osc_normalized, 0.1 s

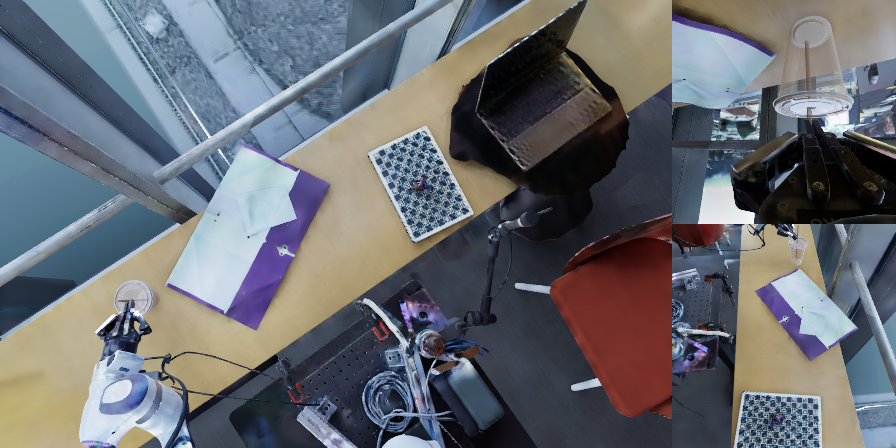R 688 374 150, 74 -36 -56, 43 90 -1, 5. Camera 425 -52 1430, 12 -10 -99, -54 -84 1

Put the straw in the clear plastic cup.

[-0.001, 0.001, 0.002, 0.000, -0.002, -0.005, -0.04]
